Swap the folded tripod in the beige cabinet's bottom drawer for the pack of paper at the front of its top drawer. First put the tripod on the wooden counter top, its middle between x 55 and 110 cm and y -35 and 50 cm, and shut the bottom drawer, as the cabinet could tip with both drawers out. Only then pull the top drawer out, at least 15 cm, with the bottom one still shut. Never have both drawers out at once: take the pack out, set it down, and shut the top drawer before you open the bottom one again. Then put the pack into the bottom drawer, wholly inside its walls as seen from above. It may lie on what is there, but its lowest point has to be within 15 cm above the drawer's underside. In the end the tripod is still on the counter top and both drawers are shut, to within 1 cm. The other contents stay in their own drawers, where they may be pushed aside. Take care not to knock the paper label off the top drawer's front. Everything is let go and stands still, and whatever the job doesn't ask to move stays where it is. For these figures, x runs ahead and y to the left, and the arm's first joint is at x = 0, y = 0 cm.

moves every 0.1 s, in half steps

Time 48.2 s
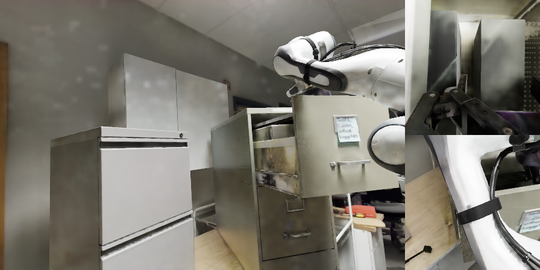C495 R619491420533595499518493402079e608503340

R499544478468510514500
R497538480475508514500
R495534481481506513500
R495532487489504513500
R496534491497502511500
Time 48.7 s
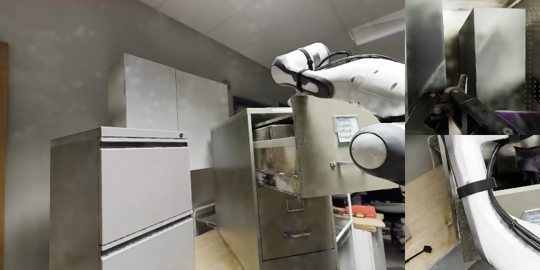C495 R619497418528595484514480403079e605504345

R495536495506498509500
R494538499515496509500
R490536502522496507500
R492534500524496506500
R491532498520496505492
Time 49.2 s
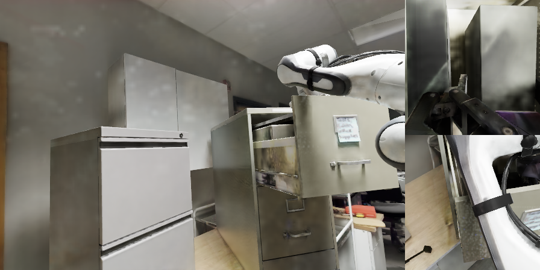C495 R619501419527596491516486402078e611502337

R491530498516496504492
R493528496509498504494
R494528499507500504500
R493526498
R493524498
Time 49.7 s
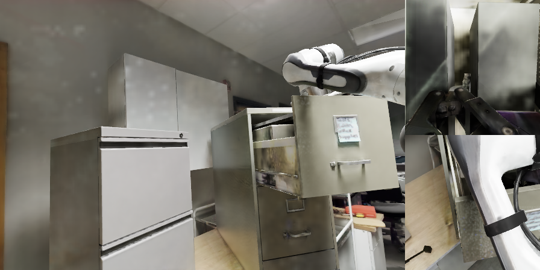C495 R619502419526596496518491402071e616502331

R493520498
R495518497
R495516497
R497514495
R499512494
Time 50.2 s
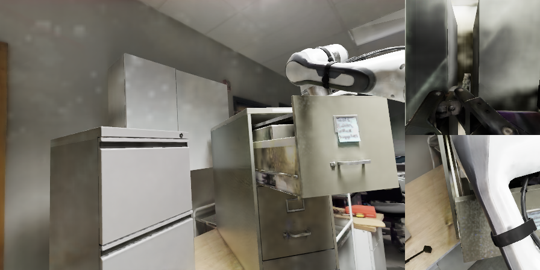C495 R619503419525597499518494402071e619502329

R499512494
R499512494
R499512494
R499512494496502499460
R499512494494502499460
R499512494494502499460
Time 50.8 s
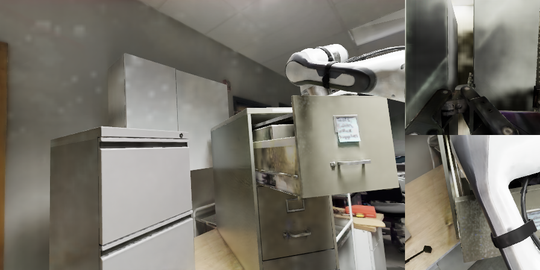C495 R618503419525597499518495402059e619502329

R501512494494502499460
R501512494494502499460
R501514494494502499460
R501514494494502499460
R501514494494502499460
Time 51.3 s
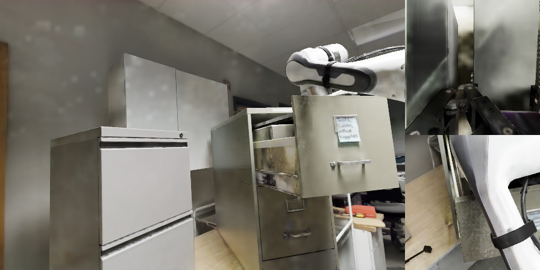C495 R618503419525597500518495402055e619502329

R501514494494502499490
R501514494494502499490
R501514494494502499490
R501514494494502499490
R497506495495502495490
R492498494496502493490
R484482496498500484490
R474464496501498479490
R468448497504498474490
R463434499505496472490
